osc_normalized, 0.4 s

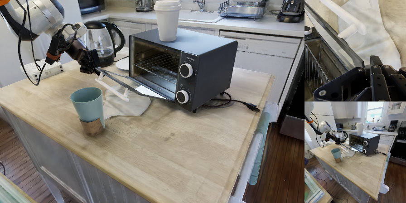R 513 3 84, 5 -75 -66, -6 65 -75, 0. Camera 20 -559 406, 70 47 -54, 53 -85 -4

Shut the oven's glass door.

[0.285, -0.112, 0.271, 0.001, 0.002, 0.339, 1.00]
